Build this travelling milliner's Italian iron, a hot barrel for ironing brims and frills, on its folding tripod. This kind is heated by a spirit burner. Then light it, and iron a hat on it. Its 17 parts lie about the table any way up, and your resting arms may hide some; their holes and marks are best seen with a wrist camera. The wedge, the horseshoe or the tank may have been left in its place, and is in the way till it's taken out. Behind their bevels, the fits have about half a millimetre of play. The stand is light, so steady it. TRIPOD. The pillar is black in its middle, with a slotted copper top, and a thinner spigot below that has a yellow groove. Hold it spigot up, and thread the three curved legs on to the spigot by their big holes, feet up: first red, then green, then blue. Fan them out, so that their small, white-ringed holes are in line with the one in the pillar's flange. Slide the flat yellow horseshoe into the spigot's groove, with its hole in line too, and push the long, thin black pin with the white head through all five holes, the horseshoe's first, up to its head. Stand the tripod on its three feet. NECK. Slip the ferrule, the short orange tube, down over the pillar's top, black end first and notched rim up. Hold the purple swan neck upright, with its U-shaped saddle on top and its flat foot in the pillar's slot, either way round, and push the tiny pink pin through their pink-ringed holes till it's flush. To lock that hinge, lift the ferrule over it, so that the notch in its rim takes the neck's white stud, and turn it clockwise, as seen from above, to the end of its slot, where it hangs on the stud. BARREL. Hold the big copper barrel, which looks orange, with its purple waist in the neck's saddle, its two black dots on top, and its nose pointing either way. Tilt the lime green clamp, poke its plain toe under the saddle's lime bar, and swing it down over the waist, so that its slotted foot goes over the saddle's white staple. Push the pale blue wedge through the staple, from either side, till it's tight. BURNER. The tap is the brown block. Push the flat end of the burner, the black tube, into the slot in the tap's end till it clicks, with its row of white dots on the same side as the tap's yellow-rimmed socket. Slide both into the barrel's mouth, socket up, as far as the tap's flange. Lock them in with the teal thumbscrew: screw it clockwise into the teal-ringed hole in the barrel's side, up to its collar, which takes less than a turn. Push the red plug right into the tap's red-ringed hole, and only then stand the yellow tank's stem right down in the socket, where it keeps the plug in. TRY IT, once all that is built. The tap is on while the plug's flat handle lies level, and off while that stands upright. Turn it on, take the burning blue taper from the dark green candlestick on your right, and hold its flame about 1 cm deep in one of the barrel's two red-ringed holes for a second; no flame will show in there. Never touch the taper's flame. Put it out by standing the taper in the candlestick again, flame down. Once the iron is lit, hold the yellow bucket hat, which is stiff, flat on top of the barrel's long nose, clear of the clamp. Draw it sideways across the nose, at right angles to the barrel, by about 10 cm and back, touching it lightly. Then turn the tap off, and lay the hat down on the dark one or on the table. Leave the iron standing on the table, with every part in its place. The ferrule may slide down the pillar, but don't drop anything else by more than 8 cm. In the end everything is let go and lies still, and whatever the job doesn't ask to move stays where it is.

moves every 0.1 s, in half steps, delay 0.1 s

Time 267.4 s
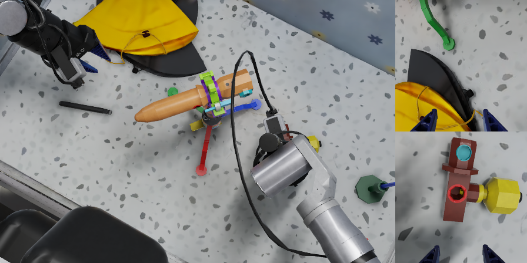C580 R559808289516597517595480526038e565715223 L448786340557580483427540444041e367710302

R506536510477524513500 L454552496478470501500
R505536509476526514500 L455550493478468501500
R504520507486518508500 L452552488477468499500
R506504503498508501500 L448554486477468499500
L448556481477470499500
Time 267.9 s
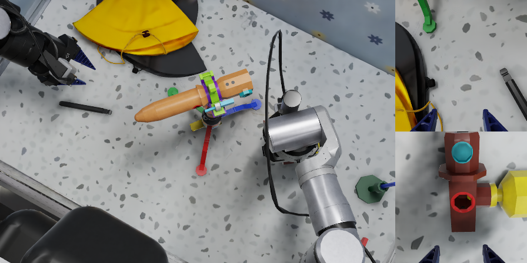C580 R559814290508600500599492513038e557720234 L438797338562576483445528421041e364710300

L453556478477470499500
L470536487487480501500e496498497
L472534486488482500500e500494500
L468534488487480501500
L463538484485482502500
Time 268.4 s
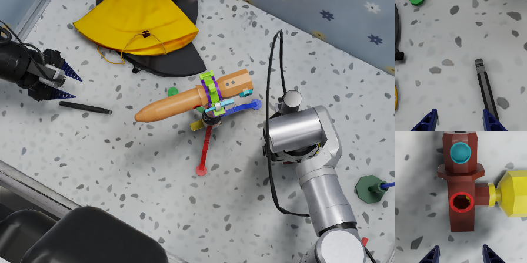C580 R559814290509600501599491513038e557720234 L427810333567573485465513407041e362713297

L482520492493490499500
L484516493496492500500
L485516494493490499500
L485518494493490499500e505500504
L486514496495492498500e506496506
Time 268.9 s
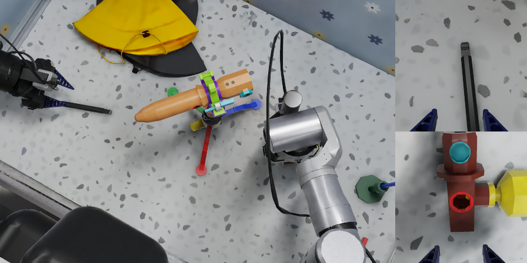C580 R559814290509600501599491513038e557720234 L423814330568571486473506404041e361715296

L486512499497494502500
L488510500497494502500
L493508499497494499500
L491510496496494500500
L491510496496494500500
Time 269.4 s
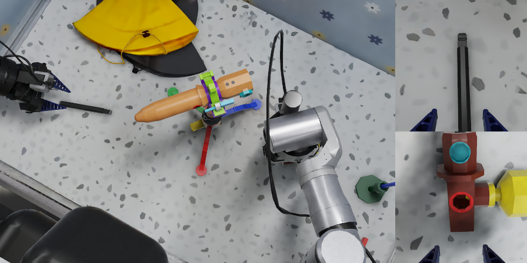C580 R559814290509600501599491513038e557720234 L421817329569571487479502402041e362715296

L495506498
L497504499
hold
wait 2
R503526501 L518516499496500493500
R505546502 L530532497492500491500
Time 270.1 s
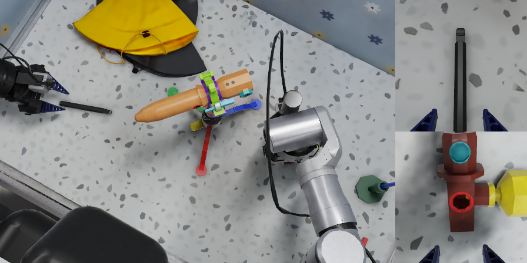C580 R559815291509600501599491513038e557721234 L420819328570570486481500402041e362717296

R504550495 L532532500492500491500
R503526498 L515516506
R502522499 L512512505
R502524499 L515514503
R501526497 L519514496
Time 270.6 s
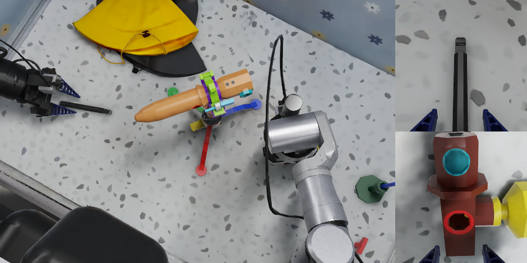C580 R560824291508600501599491512038e554726235 L427825328574566483480497402041e367727297

R502520499 L512512498
R500516500 L511510499
R502514499 L511508499
R501514497 L508508502
R501514497 L510508501
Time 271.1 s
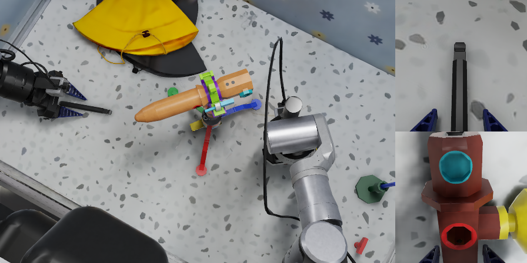C580 R561828291508600501599491512038e552728236 L429828327573566484480497402041e368729297

R499514498 L509508500
R500508500 L504506500
R500504500499498498462 L503502501500500500460
R500502500500498500462 L501500502500500500460
R497500499500498500475 L499500503502500499475
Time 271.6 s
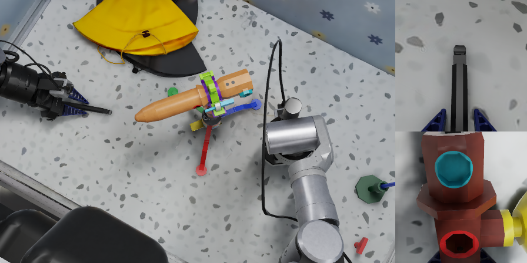C580 R561830290509600501599491513026e551729236 L431829327574566484481497402020e369730297

R497500499500500500475 L501500502502500499488
R498500501498500501475 L501500502500498500488
L500500500500498500488
hold
hold
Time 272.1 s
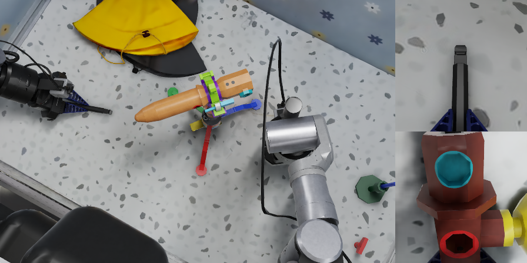C580 R561830290509600500599491513026e551729237 L431829327574566484481498402013e369729297

hold
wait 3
R498454497 L504452500502502499490
R497410495 L508406498505502497490
R486418483503488498490 L526422490514506492490
R465452462503478496490 L543462474518510487490
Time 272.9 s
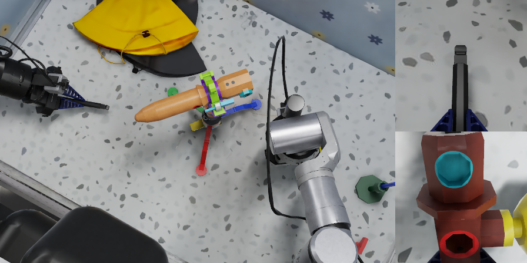C580 R561820289509600501599491514026e556724233 L432818328574565487480502402013e364721297

R461472446498478497490 L543478471518508487490
R461478444499478498490 L538484478518508487490
R462480441501476497490 L540488477518508487490
R461484439500476496490 L541492479518506487490
R475490464499484498490 L528494484511504491490
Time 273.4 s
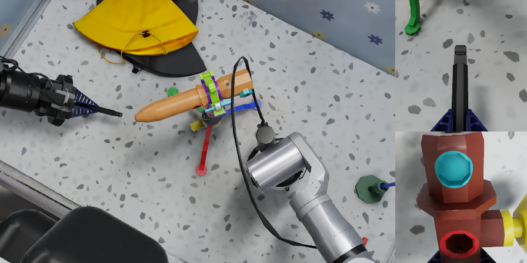C580 R552812276512599504594487532026e565718222 L442813322580559492474523406013e359719293

R476490461499486498490 L526494485511506491490e489524476
R472484449500480496490 L535492485517508490490e488532470
R460484438498476497490 L541490479518506487490
R477490463499486498490 L525492488511504491490
R477490463499486498490 L524494486511504491490
